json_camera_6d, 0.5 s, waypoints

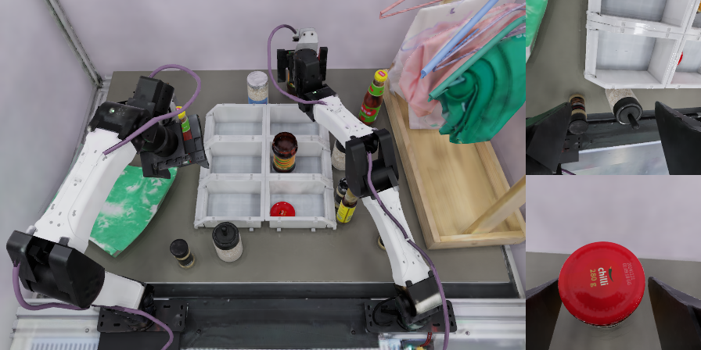R 107 -329 1175, -4 -71 70, 100 -6 0, 86. L -169 -18 869, 20 14 97, 96 -24 -16, 86. Camera 969, -2 -49 -87
{"right": {"position": [0.107, -0.329, 1.175], "rotation": [-0.041, -0.697, -0.716, 0.998, -0.058, 0.000], "gripper": 0.086}, "left": {"position": [-0.169, -0.018, 0.869], "rotation": [-0.206, -0.962, 0.180, 0.958, -0.235, -0.164], "gripper": 0.086}}

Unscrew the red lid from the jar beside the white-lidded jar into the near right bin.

{"right": {"position": [0.105, -0.310, 1.199], "rotation": [-0.041, -0.612, -0.790, 0.998, -0.061, -0.005], "gripper": 0.087}, "left": {"position": [-0.169, -0.017, 0.868], "rotation": [-0.205, -0.962, 0.179, 0.958, -0.235, -0.165], "gripper": 0.086}}
